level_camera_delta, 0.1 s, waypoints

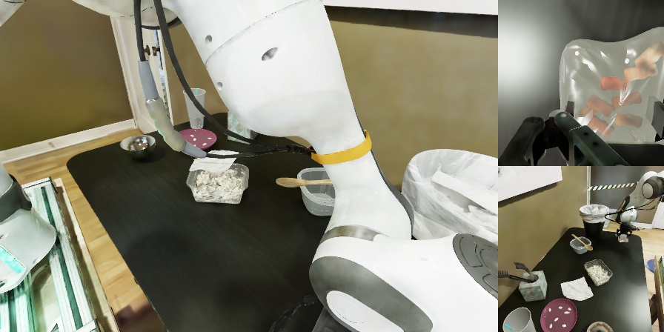R 207 513 120, -1 100 0, 60 1 80, 70. Camera 519, 3 56 83, 100 -5 0

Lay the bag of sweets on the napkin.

R499467501500500499460
